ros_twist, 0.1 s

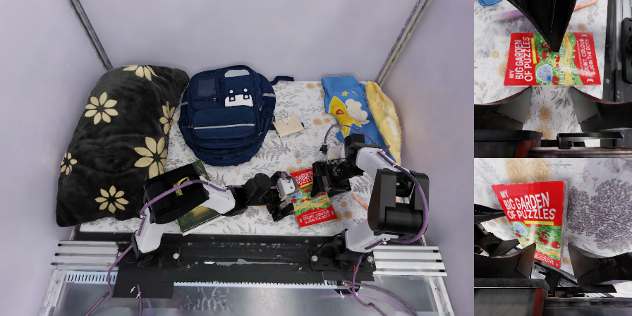R 217 -268 29, 9 41 -91, 19 -90 -38, 74. L 191 -149 19, 22 -87 -43, -97 -24 0, 85. Camera -186 4 946, 51 2 -86, 2 -100 -2

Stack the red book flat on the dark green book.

right_twist: {linear: {x: 0.008, y: -0.022, z: 0.057}, angular: {x: 0.00, y: -0.01, z: -0.03}}
right_gripper: {position: 0.075}
left_twist: {linear: {x: 0.005, y: -0.008, z: 0.053}, angular: {x: 0.00, y: 0.00, z: 0.00}}
left_gripper: {position: 0.086}
